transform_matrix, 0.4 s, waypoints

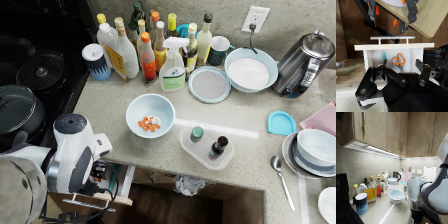R 289 219 11, -26 0 -97, -46 88 12, 84. Camera 364 -84 805, 35 29 -89, 65 -76 1
matrix: -0.848 -0.462 -0.258 0.289 -0.478 0.878 0.000 0.219 0.227 0.123 -0.966 0.011; gripper: 0.084

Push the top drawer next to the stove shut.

matrix: -0.813 -0.412 -0.411 0.282 -0.506 0.850 0.149 0.214 0.288 0.329 -0.899 0.032
